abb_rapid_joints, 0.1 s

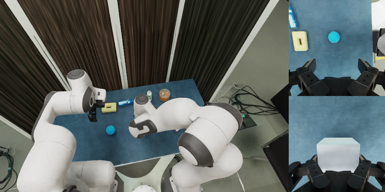R joints 19 -5 19 -157 6 153 69, 314 -7 107, 0 2 -100, -99 -16 0, 67. L joints 0 -41 0 -155 -1 112 45, 323 246 301, -2 -1 -100, -100 0 2, 85. Camera -140 -4 1143, 56 -3 -83, -6 -100 -1
T_ROB_R: MoveAbsJ [19.2,-4.9,19.2,-157.1,5.6,153.0,69.0], vmax, fine, tool0;
T_ROB_R: g_MoveTo 67.0;
T_ROB_L: MoveAbsJ [-0.1,-41.3,-0.4,-154.6,-1.0,112.4,45.4], vmax, fine, tool0;
T_ROB_L: g_MoveTo 85.0;

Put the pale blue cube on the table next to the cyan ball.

T_ROB_R: MoveAbsJ [20.2,0.6,22.2,-150.3,-1.1,150.7,84.5], vmax, fine, tool0;
T_ROB_R: g_MoveTo 27.0;
